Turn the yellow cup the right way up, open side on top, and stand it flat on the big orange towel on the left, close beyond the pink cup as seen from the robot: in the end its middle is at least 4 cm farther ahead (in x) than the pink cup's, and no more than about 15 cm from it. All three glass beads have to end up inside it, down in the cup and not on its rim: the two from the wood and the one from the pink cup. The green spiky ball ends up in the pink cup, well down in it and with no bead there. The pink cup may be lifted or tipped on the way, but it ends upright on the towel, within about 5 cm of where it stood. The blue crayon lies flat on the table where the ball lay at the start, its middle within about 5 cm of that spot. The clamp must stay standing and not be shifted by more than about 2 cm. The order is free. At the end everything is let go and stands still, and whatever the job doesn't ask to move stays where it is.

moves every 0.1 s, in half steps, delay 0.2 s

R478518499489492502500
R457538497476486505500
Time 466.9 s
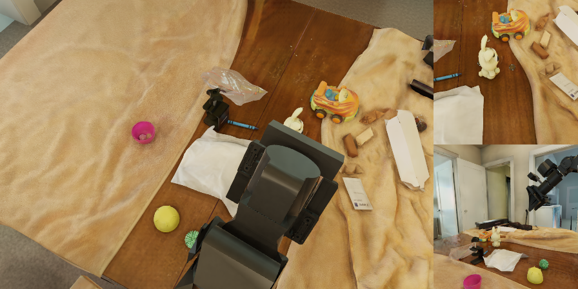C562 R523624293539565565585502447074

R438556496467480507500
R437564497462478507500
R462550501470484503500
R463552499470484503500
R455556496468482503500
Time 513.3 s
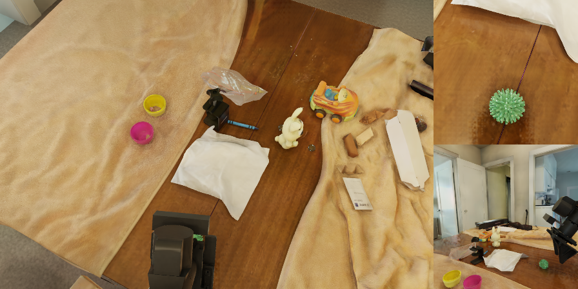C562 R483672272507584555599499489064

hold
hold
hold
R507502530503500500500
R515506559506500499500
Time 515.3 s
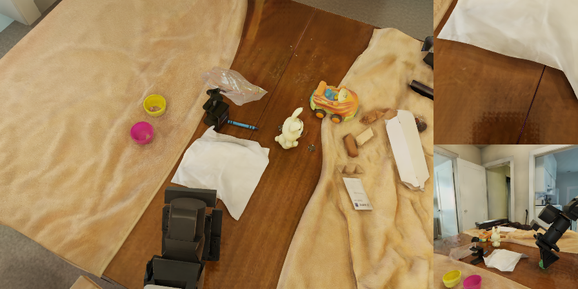C562 R486680287505582557600500491064

R498508503
R499506502
R499506502
R498504503
R498504503
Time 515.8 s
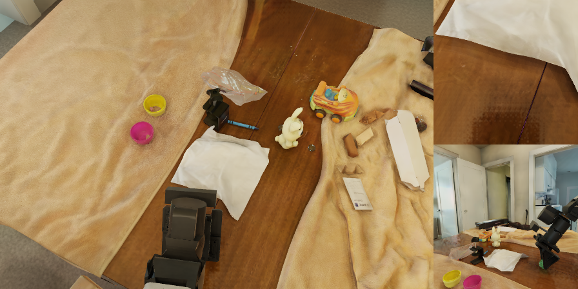C562 R486680287505583556600500491064

R498504503
hold
R502498504
R502496504
R504496505
R502496504
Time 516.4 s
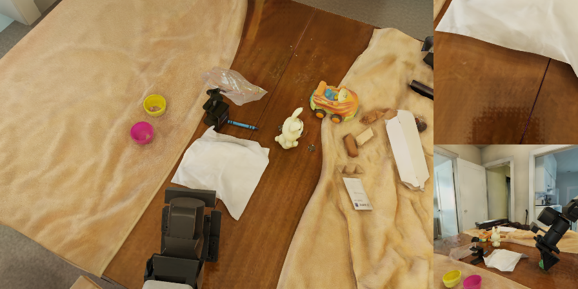C562 R485681286505584555600501490064

R502496504
R502496504
R501496506
R502496504
R500496503
R500496503
R500496503
R500496503
R500496503
R500496503
R500496503
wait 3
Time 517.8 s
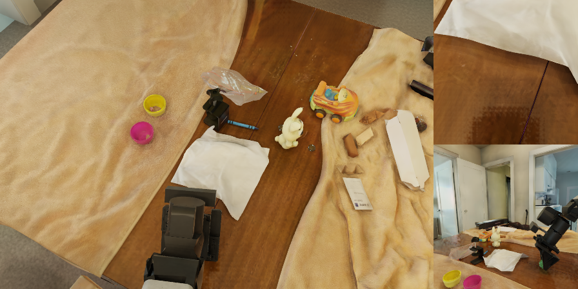C562 R486681287505583555599500490064

hold
R500500500500500500495
R500500500500500500495
R500500500500500500495
R500500500500500500495
R500500500500500500495
R500500500500500500495
R500500500500500500495
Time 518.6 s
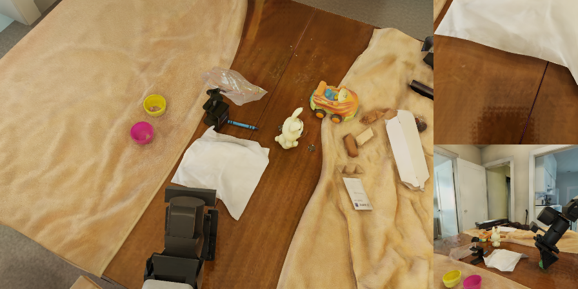C562 R486681287505583555599500490051

R500500500500500500495
R500500500500500500495
R500500500500500500495
R500500500500500500495
R500500500500500500495
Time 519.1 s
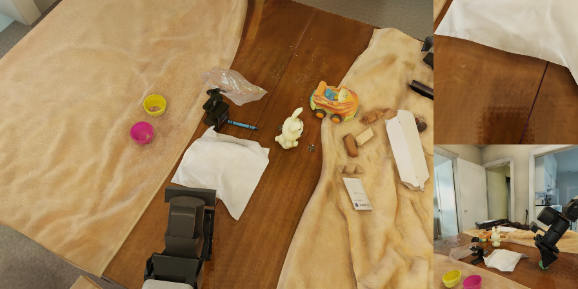C562 R486681287505583555599500490036

R500500500500500500495
R500500500500500500495
R500500500500500500495
R500500500500500500495
R500500500500500500495
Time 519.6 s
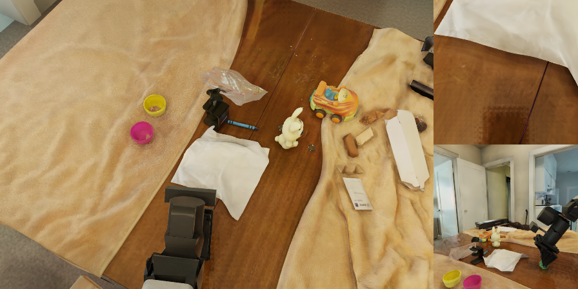C562 R486681287505583555599500490029

R500500500500500500495
R500500500500500500495
R500500500500500500495
R500500500500500500495
R500500500500500500507
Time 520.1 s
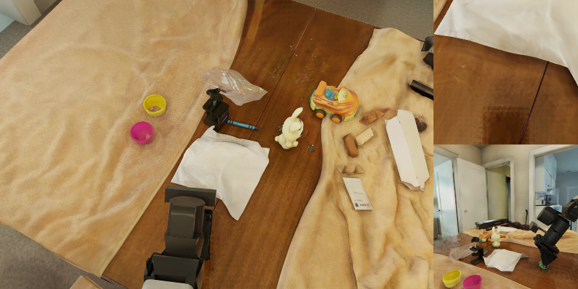C562 R486681287505583555599500490027

hold
hold
hold
R500476500
R499452502
R494442518
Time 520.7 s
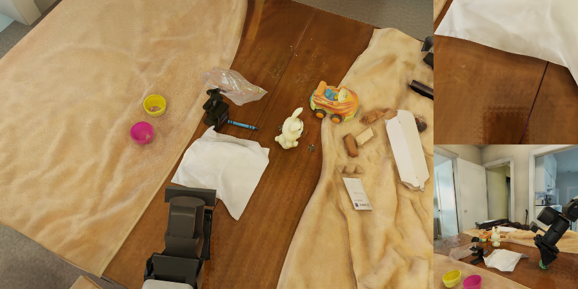C562 R486681287505584554599500490027

R488444536507496500500
R474462553503494500500
R466480562497492500500
R466496555494494501500
R467498553494494501500
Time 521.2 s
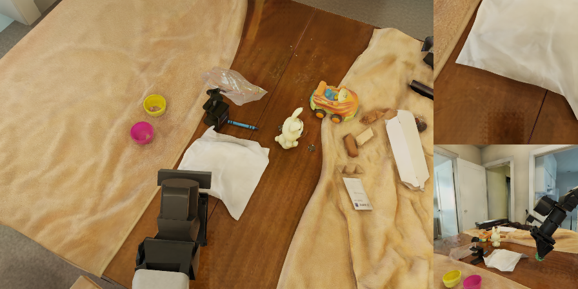C562 R484671292504583556600500492027

R466494557494496501500
R462492569496494499500
R474496548
R473498545496496499500
R471498551493494500500
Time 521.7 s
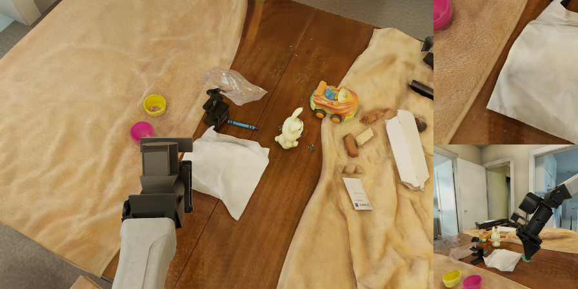C562 R476668308500583555600500499027

R461496568493492500500
R472500547496494499500
R472500547496494499500
R471500551493494500500
R461498571496492499500
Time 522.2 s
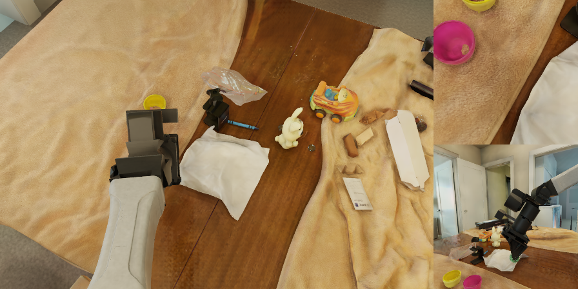C562 R470665319498584554600500504027

R469504547496494499500
R469504544496492499500
R465504549493492500500
R458502569496490499500
R465506549496492499500
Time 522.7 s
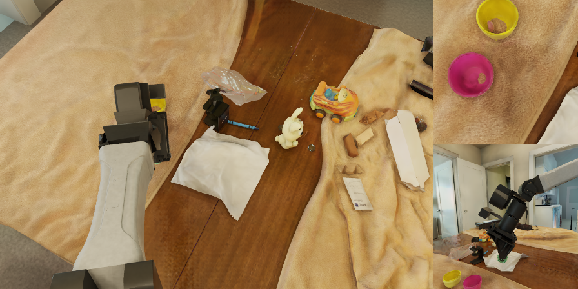C562 R464662331496585552600500509027

R465508546494490498500
R463506552493488500500
R458504566496486499500
R458516559494484501500
R460524553493484500500
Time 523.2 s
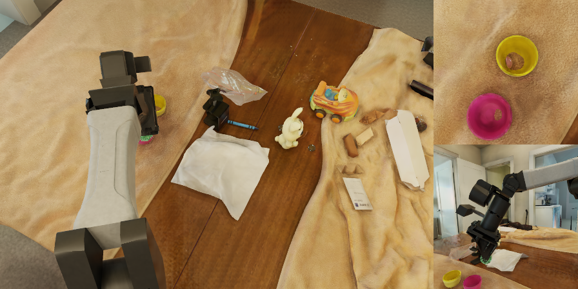C562 R457659344494586551599500513027

R469546541497486500500
R475562533500490503500
R483560515499492502500
R488564496492494501500
R492572484487494500500
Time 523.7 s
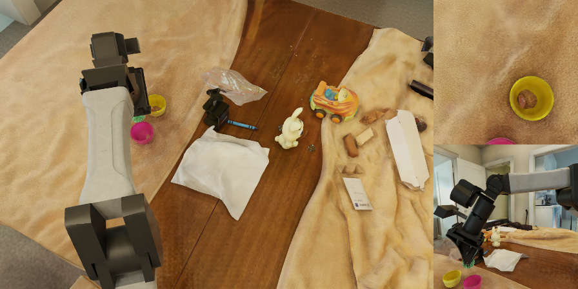C562 R452660355491584554598499518027

R492574481486494499500
R492572481486494499500
R492560484487494500500
R492560481487494500500
R492564481487494500500
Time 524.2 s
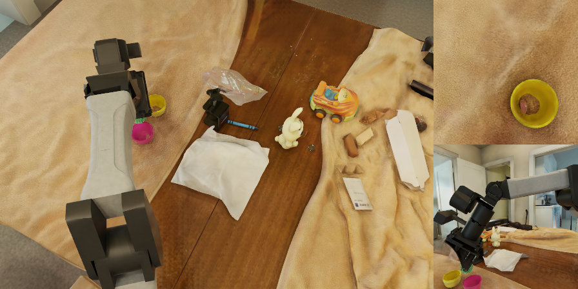C562 R451664357491583555598499518027

R497564478486496499500
R499558474483498499500
R504556475483498499500
R504554475483500499500
R504554475484500501500
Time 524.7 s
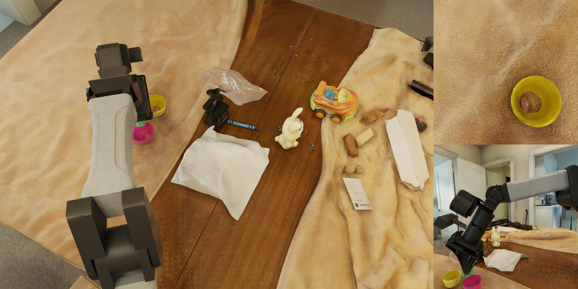C562 R451667357491584554598499518027

R503552477486500499500
R501552478486498499500
R501544483487498500500
R502544484487498500500
R502544484487500500500
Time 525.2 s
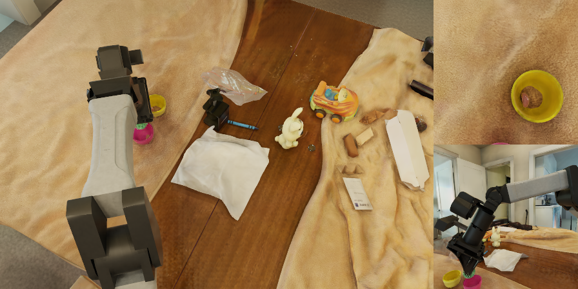C562 R451668355491585553598499518027

R499540484489498502500
R498532486492498501500
R499516492
hold
R499496502
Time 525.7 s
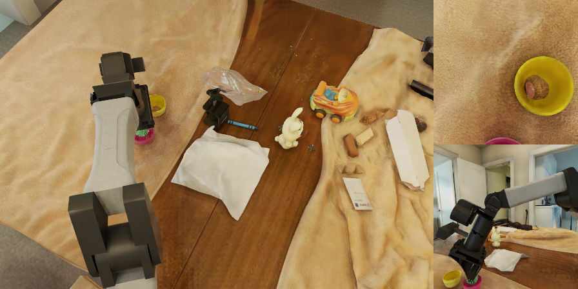C562 R451674353491587548598500518027

R499496502
R500494503
R500494503
R500494503
R500494503
R499494502
R499494502
R502494501
R502496501
R502494501
R500494500
R500496500
R500496500
R500496500
R500496500500500500514
R500496500500500500513
R500496500500500500507
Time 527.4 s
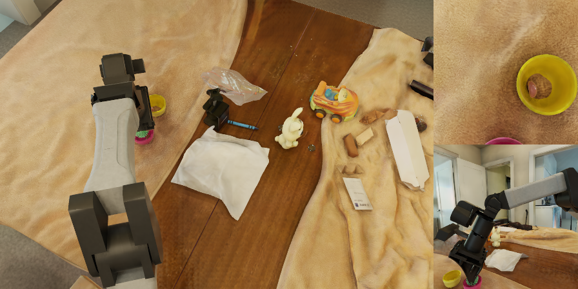C562 R451674353491587548598500519030

R500496500
R502496501
R500496500
R500496500
R500496503
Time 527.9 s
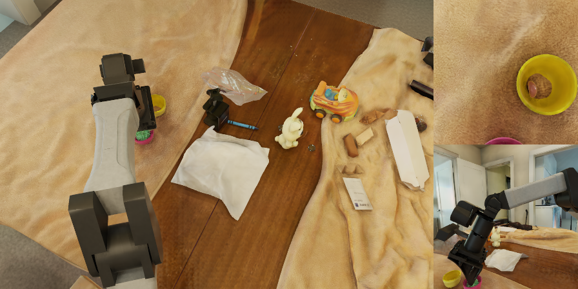C562 R451674353491587548598500519039

R500496503
R500494503
R499494504
R499494504
R499494504
R499496504
hold
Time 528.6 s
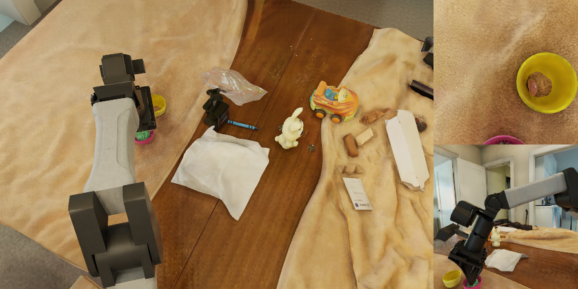C562 R451674353491588547598500519039

hold
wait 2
R500476500
R500450500
R506440502
R514446501507500500500
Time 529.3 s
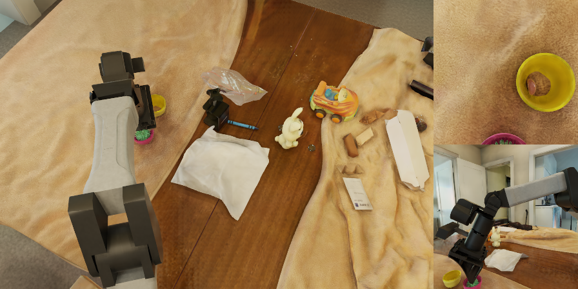C562 R451671352491588547598500519039

R540470480504500501500
R564474466507502500500
R584470456510502503500
R588468451512500501500
R583474447509498502500
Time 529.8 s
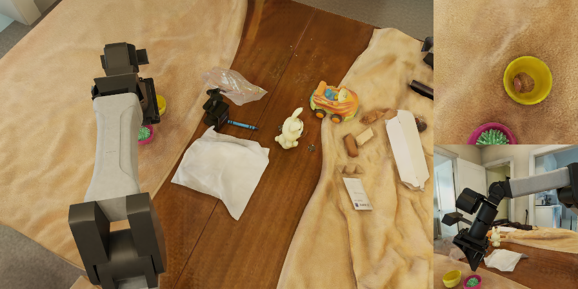C562 R455665351490587549598500519039

R550486460
R549492462504496501500
R556496462506496502500
R570494450506498502500
R556492462
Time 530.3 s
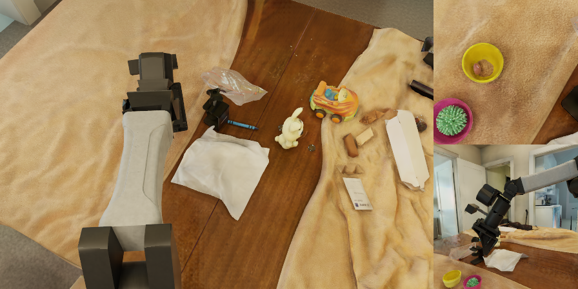C562 R470659346491582556599500517039

R555490467507498500500
R560494468509496502500
R567498458508494503500
R554500466505496504500
R556498470506496502500
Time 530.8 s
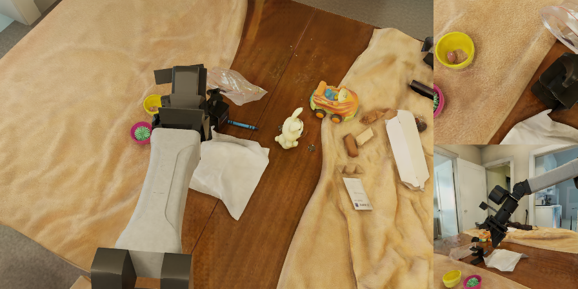C562 R485658340490579561599500516039

R557500471509496502500
R565502467509494502500
R552502472506496502500
R552502474506496502500
R555502474508494503500
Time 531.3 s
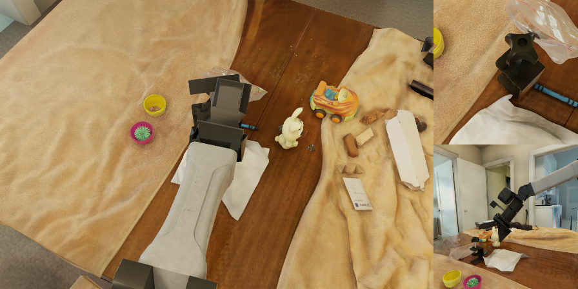C562 R500657336489576565599501515039

R565504471509494504500
R552504474506496502500
R550510478506496502496
R553514480509494502500
R563520480510494503500
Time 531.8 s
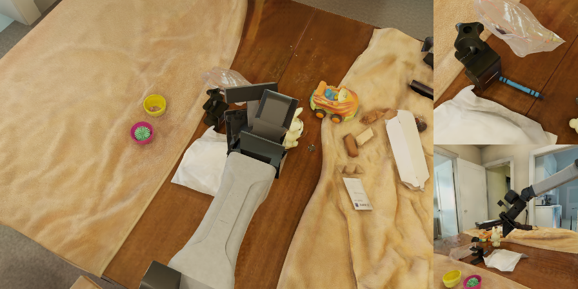C562 R514657333489572569599501515038

R550526478505498504500
R547540481501496506500
R551552486500494507500
R562560492502494507500
R553548493502498507500
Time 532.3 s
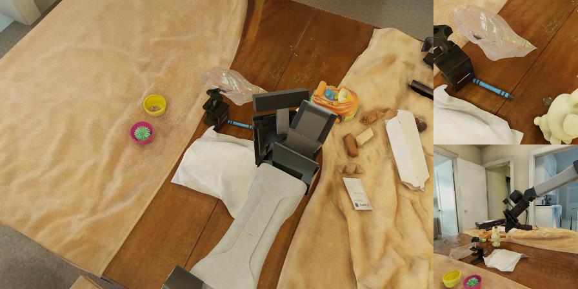C562 R526655331489566574599499515034

R556536500505498504500
R560530508509496502500
R570538513510494503500
R553540503505496504500
R554546501505498504500
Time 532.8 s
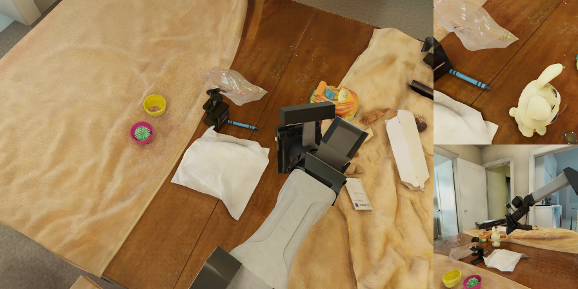C562 R539661330487563577599501516034

R554544506508498503500
R556544512509496504500
R550546503506498505500
R544542501505498504500
R533534503
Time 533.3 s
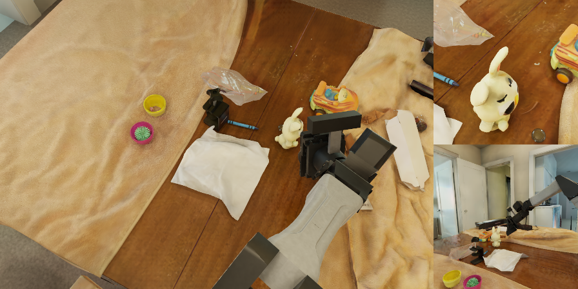C562 R550666331486559580599501516034

R529530505503498502500
R523530503
R520532500502498504500
R518532499
R518532499
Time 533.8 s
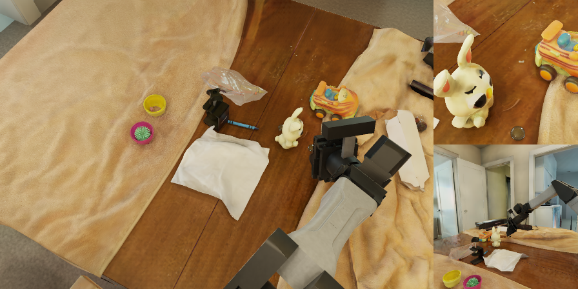C562 R558670332486556582599501516034

R520530500
R518530499500500503500
R511530496
R506530495
R504528495
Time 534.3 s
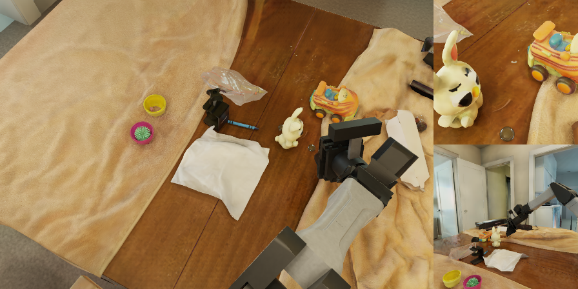C562 R561671333485554583599501517034

R502528497
R502528497
R504528495
R502526494
R501518496
R501508498
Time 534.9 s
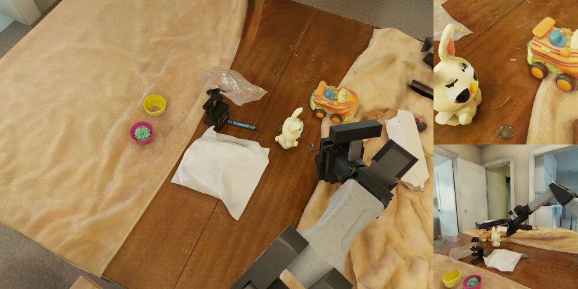C562 R562673333485554583599502517034

hold
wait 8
R492508527
R487516553501502498500
R487520563
R482520564
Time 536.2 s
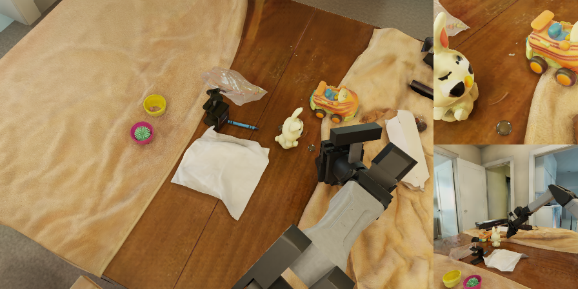C562 R563676333485554583599502517034

R488514556
R499508544498506499500
R505506529498506499500
R505508524500506497500
R504502518500506497500
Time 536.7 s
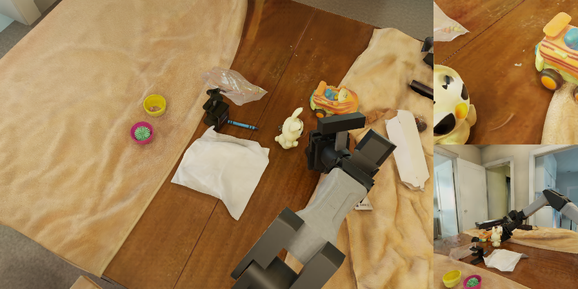C562 R559681343483554582598502518034

R499502517
R498504519
R499502517
R501502508
R503504502497504500500
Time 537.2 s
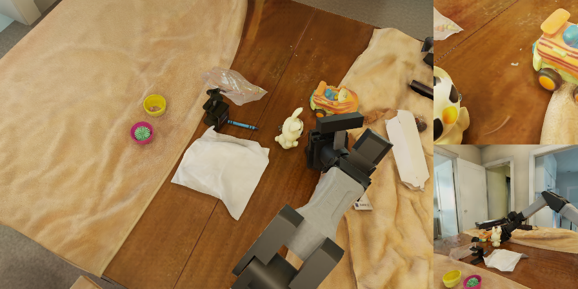C562 R560684345484554583598502517034

R505508496
R505508496496502502500
R502508497
R500508500
R500508500
R500508500
